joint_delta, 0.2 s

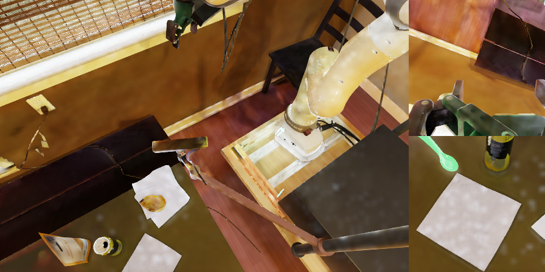R joints 45 -22 -4 -126 -2 111 24, 303 -356 469, 8 -9 -99, 95 32 5, 83. Camera 607 214 1040, -25 -38 -89, -83 56 0

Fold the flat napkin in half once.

R599625525632519463607500
